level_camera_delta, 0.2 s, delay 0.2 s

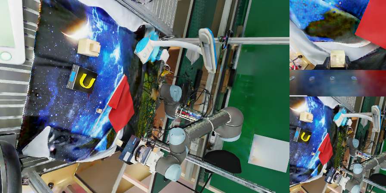R 546 606 -554, 1 100 0, 76 -1 65, 30. Camera 650, 75 58 -31, 61 -79 0

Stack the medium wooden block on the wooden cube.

R496495506500495501470
